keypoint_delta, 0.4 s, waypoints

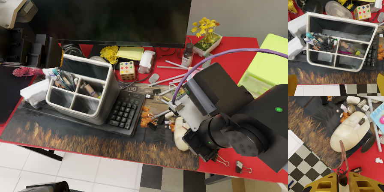R 93 418 130, -16 96 23, 77 -3 63, 9. L -261 256 266, 8 89 44, 99 -1 -16, 93. Camera 558, -7 85 52, 100 8 0

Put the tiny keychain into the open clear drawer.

R525458500520488556521487532 L500500500
